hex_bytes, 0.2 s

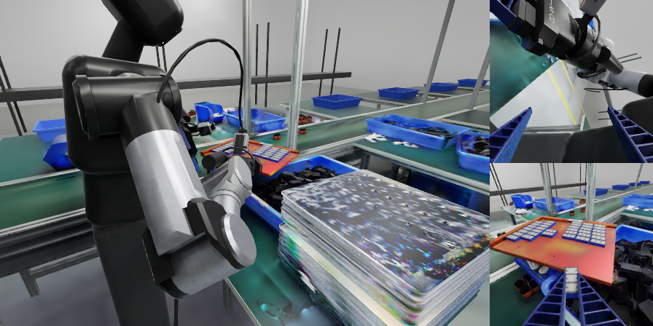R 13 349 810, 20 19 96, 98 0 -21, 17. L -155 300 719, 53 27 -80, -15 -90 -40, 103. Camera 556, 0 40 92, 100 0 0

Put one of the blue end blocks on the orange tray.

8367CB9687DE7C6819F9E800800800800800800000
